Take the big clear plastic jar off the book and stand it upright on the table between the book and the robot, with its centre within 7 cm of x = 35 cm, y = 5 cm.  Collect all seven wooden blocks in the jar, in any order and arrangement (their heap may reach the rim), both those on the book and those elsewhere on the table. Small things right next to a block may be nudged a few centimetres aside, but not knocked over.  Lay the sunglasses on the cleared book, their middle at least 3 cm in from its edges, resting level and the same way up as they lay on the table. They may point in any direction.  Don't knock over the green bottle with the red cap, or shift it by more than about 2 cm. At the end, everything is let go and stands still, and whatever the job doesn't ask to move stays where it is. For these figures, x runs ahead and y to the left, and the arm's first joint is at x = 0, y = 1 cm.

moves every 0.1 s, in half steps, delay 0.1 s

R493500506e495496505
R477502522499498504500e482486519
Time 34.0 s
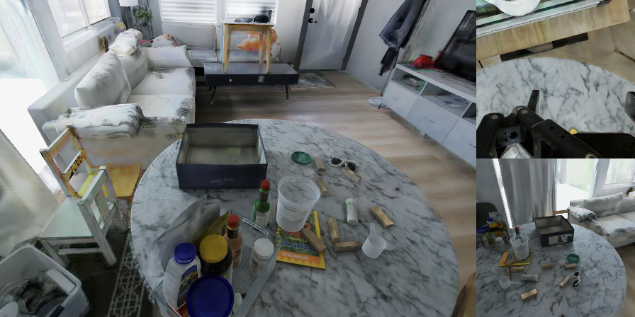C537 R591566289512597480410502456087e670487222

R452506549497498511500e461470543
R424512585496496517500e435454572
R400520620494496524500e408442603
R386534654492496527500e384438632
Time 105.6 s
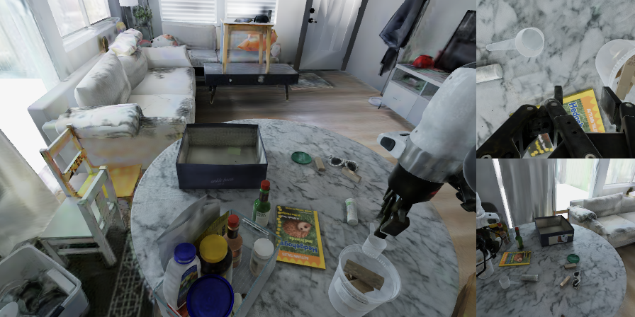C537 R586606330500600500450500414045e646476251

R529534602500508500500
R529534602500508500500
R530534604500508500500
R530534604500508500500
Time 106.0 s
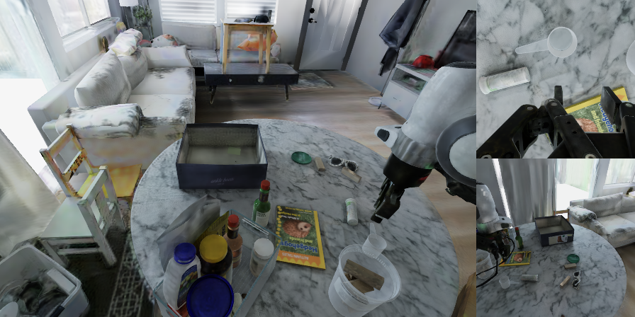C537 R591609343500600500444500417045e641476260

R532534603500508502500
R532534603500508502500
R532534603500510502500
R529534602500510502500
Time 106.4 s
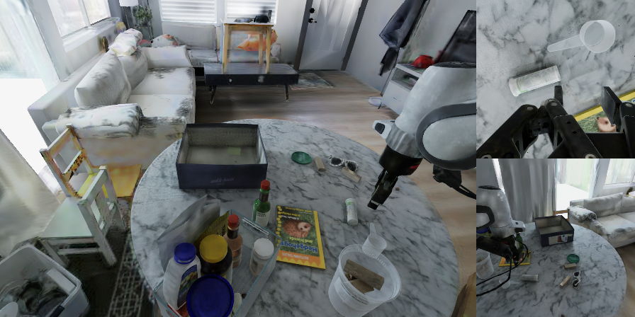C537 R598613358501600500438500421045e637478271

R527534602500510502500
R528536604500510502500
R527536602499510502500
R528536604499510504500
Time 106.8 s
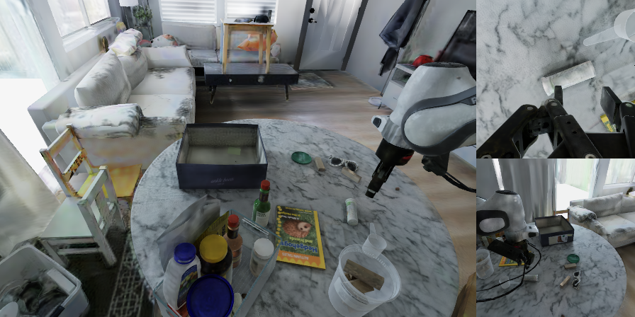C537 R603616369502600500434501425045e634480279

R528536604499510504500
R527536602499510504500
R527534602499510502500
R527534600499510502500
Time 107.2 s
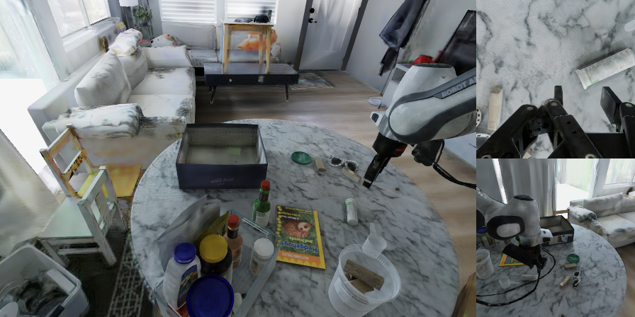C537 R609619383501600501429502429045e632485289

R528534598497510503500
R528536596497510503500
R528538596495510503500
R526538590495510505500
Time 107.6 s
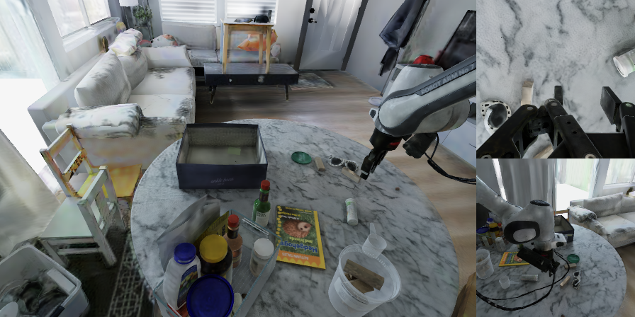C537 R615623396502600502425502434045e630490299

R518532572495508505500
R513534561497506505500
R506534550497504503500
R504532542497504503500
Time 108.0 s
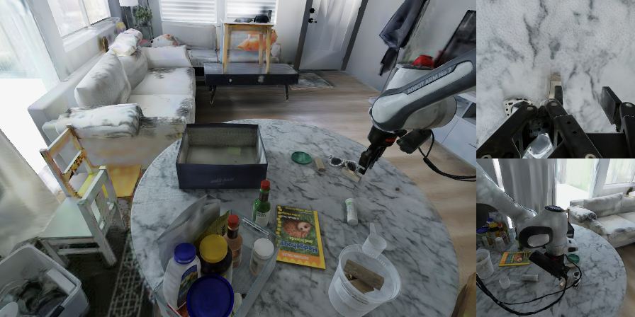C537 R619627406502600501421502438045e630496306

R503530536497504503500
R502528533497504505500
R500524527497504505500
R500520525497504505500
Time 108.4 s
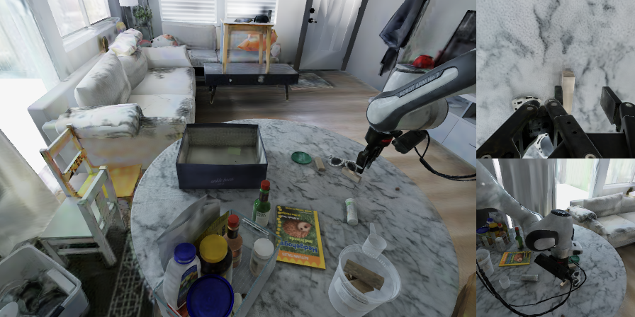C537 R620630411502600501420502440045e629500311

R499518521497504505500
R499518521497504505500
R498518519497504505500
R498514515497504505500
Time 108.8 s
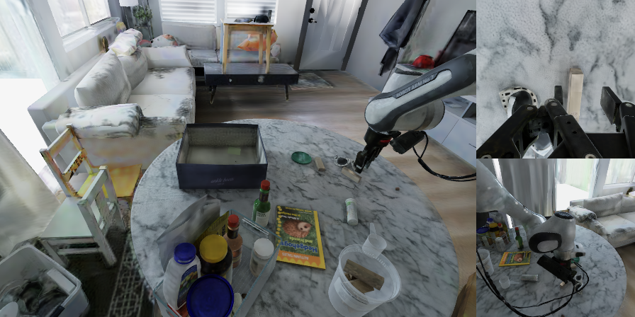C537 R621632413502600502419502441045e629502313

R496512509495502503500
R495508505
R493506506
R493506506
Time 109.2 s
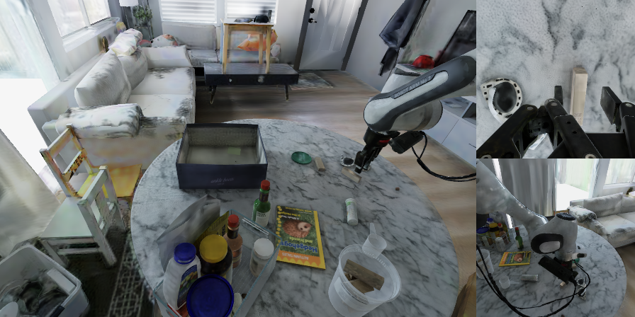C537 R622633414502600501419502442045e629503314

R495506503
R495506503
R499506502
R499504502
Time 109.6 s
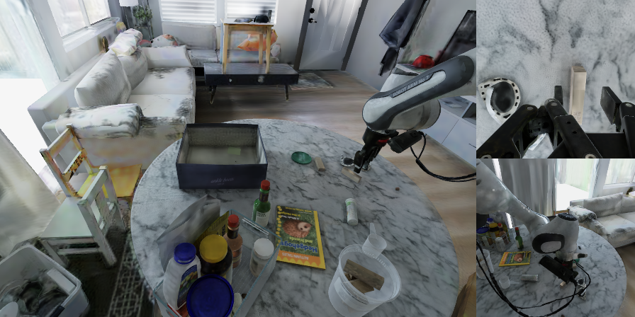C537 R621633415501600499418500443045e629504314

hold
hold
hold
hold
